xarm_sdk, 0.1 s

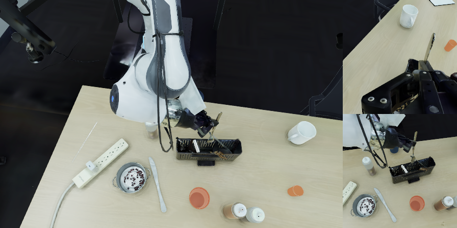R 515 272 278, -18 80 -57, 92 35 20, 2. Camera 817 164 893, -46 -5 -89, -11 99 0
arm.set_servo_cartesian([515.1, 271.9, 278.0, 160.9, -52.6, 126.3])
arm.set_gripper_position(21)

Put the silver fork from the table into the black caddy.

arm.set_servo_cartesian([511.7, 274.9, 280.7, 161.5, -52.8, 124.5])
arm.set_gripper_position(0)
